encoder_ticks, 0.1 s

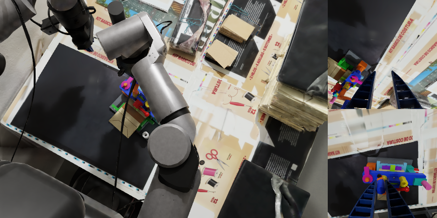R joints -107 -21 77 -51 -101 89 -26, 437 30 180, 1 1 -100, -18 -98 -1, 18. L joints -86 54 -58 -61 92 98 -57, 477 222 187, -3 -8 -100, 87 50 -7, 32. Camera 229 -168 971, 19 10 -98, 44 -90 0
825,1805,2920,1471,895,3063,1752,18,1069,2658,1391,1351,3095,3160,1395,32

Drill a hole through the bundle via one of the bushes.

841,1754,2921,1387,895,3061,1780,13,1069,2658,1391,1351,3095,3160,1395,32
